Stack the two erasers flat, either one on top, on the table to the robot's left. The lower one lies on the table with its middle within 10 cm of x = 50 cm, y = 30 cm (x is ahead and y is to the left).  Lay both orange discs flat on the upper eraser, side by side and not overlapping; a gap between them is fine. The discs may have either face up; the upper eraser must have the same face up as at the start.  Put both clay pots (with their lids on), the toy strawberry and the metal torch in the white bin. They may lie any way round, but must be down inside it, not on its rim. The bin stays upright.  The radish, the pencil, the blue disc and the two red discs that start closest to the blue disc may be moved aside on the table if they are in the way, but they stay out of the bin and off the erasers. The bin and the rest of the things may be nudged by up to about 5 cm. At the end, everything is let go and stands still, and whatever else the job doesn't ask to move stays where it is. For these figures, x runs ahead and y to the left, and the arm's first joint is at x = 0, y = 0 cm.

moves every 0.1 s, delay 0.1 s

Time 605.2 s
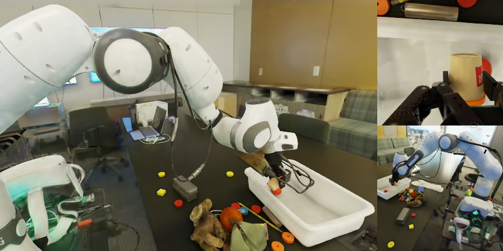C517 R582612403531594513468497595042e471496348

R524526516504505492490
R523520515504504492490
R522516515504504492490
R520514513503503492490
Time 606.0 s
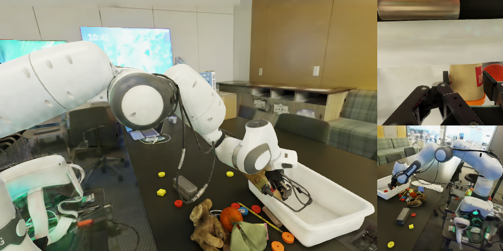C517 R587627405536592515475494597042e473512351

R513503511502501494490
R513504510501501495490
R512505510501501495490
R511503510501501495490
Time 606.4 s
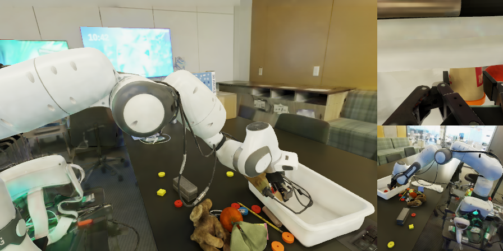C517 R589629406537592515475494597042e473516351

R510501509501501496490
R508499509501501496490
R508497508500501496490
R506497508500500496490
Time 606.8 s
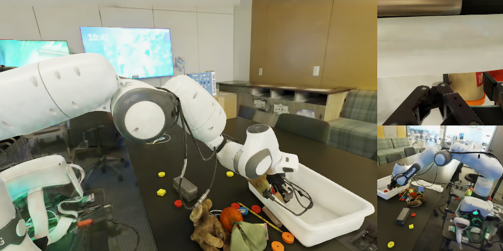C517 R590630407538591516475493597042e473519351

R506497508500500496490
R505498507500500497490
R504499504
R503500501
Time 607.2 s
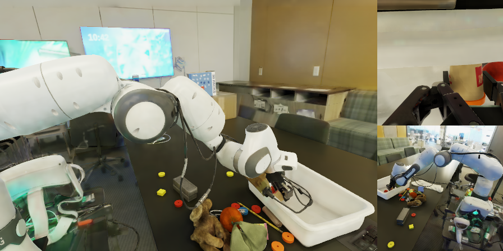C517 R591629408540591515475494597042e473520353

R502500499
hold
hold
hold
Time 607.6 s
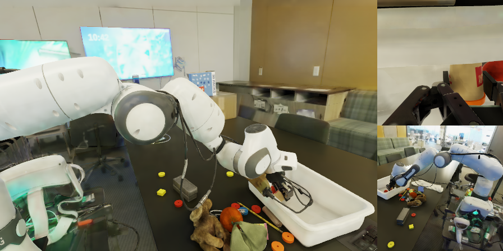C517 R592630408541590515475495597042e473521353

hold
R499499500501500500514
R499499500501500500513
R499500500500500501513
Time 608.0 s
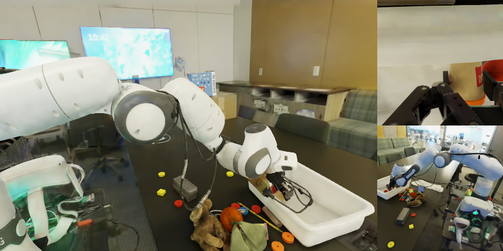C517 R592629409541590516475495597045e473521353

R498501499500500501507
R498501499
R498501499
R498501499
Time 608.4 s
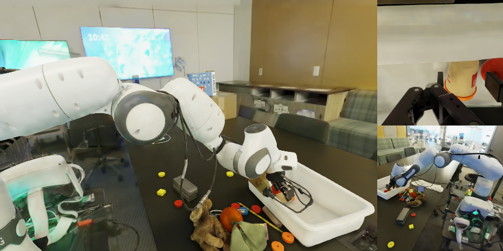C517 R592629409541590516475494597055e473520353

R498501499
R498501499
R498501500
R498501500
R495495499
R493489498
R486475492500502503511
R480460486501505505511
R471445477501508509508
R463436470500511512500
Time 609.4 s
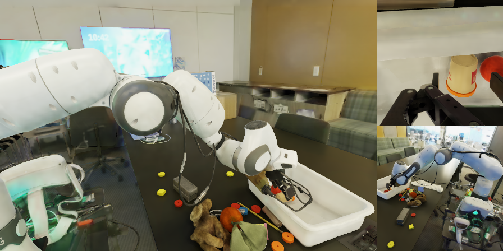C517 R590625407540590515478493597066e472513352

R454435463499513516500
R447437459498515518500
R455455468498511514500
R455472468498511513500
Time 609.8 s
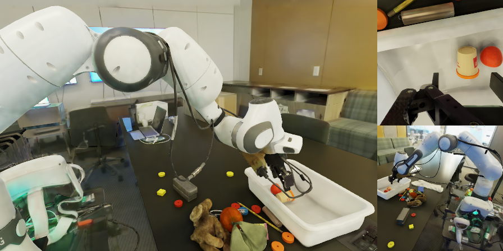C517 R583608398530595511492491599066e470493349

R455486467498512512500
R461494470499511511500
R464502468498511510500
R466508467498511510500
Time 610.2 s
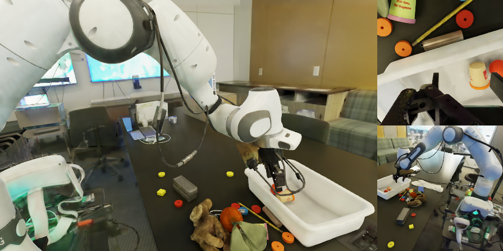C517 R572604390519598508503492600066e466482346

R465513466497512510500
R467518466497512510500
R469520467497512509500
R473519469497511508500
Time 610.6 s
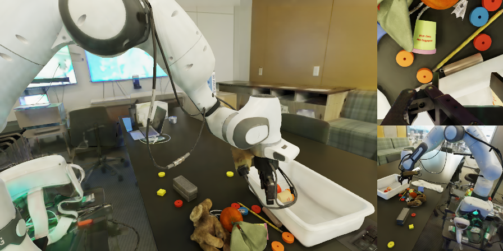C517 R562610382509599504515494599066e465479344

R480513476497508506500
R485511481497507504500
R490511485497506503500
R492511487498505503500
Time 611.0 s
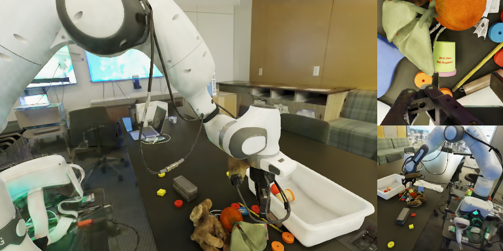C517 R555617376503600502522497597066e466479343

R495511489498504502500
R497511490498504502500
R499509491498503501500
R501509493498503500500
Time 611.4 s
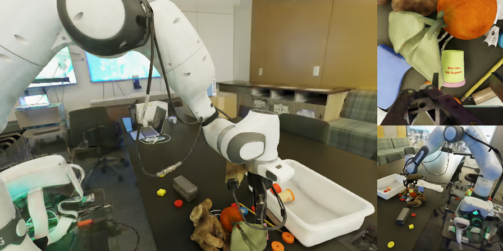C517 R552620373500600501525499597066e466480343

R503509494
R504509495
R505509496
R507507496
